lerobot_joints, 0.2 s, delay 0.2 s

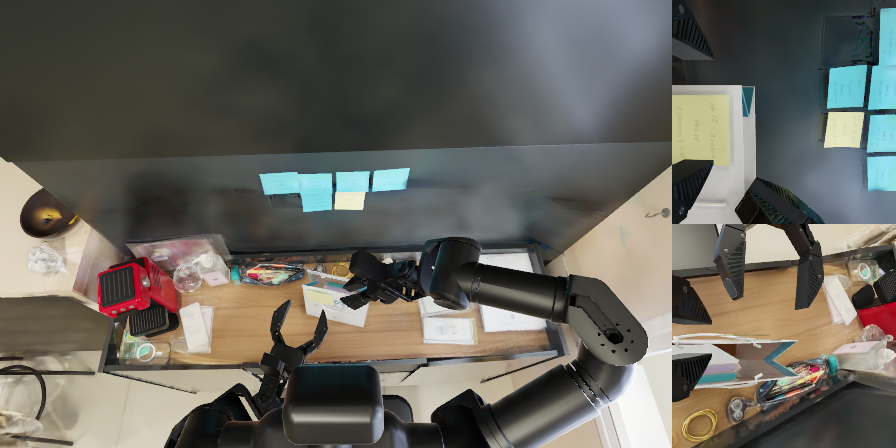R joints 36 -128 -44 -133 -106 32 13, 347 -41 253, 8 57 -82, 97 -25 -8, 27. L joints 34 45 -30 -150 11 8 34, 329 68 219, 95 -31 -9, -31 -95 0, 87. Camera 39 -24 1255, 46 1 -89, -1 -100 -2
{"right_j1.pos": 36.0, "right_j2.pos": -128.2, "right_j3.pos": -44.0, "right_j4.pos": -133.1, "right_j5.pos": -105.9, "right_j6.pos": 32.2, "right_j7.pos": 12.6, "right_grip.pos": 25, "left_j1.pos": 34.4, "left_j2.pos": 45.2, "left_j3.pos": -29.9, "left_j4.pos": -150.0, "left_j5.pos": 10.9, "left_j6.pos": 7.6, "left_j7.pos": 34.5, "left_grip.pos": 81}

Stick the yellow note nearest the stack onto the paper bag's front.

{"right_j1.pos": 33.1, "right_j2.pos": -128.3, "right_j3.pos": -45.3, "right_j4.pos": -131.8, "right_j5.pos": -108.3, "right_j6.pos": 34.6, "right_j7.pos": 14.6, "right_grip.pos": 26, "left_j1.pos": 34.4, "left_j2.pos": 45.2, "left_j3.pos": -29.9, "left_j4.pos": -150.0, "left_j5.pos": 10.9, "left_j6.pos": 7.6, "left_j7.pos": 34.5, "left_grip.pos": 81}
